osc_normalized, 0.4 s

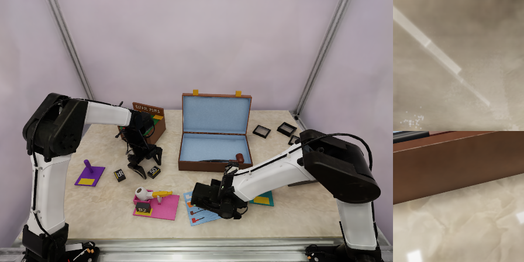R 232 -102 22, 76 -23 -61, -28 -96 1, 76. L 315 197 21, -21 -32 -92, 82 -57 1, 76. Camera -172 28 638, 76 -1 -65, -1 -100 1

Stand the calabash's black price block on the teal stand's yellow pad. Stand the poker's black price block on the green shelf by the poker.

[0.001, 0.001, -0.002, 0.000, 0.000, 0.000, -0.68, -0.002, -0.002, 0.001, 0.000, 0.000, 0.000, -0.67]
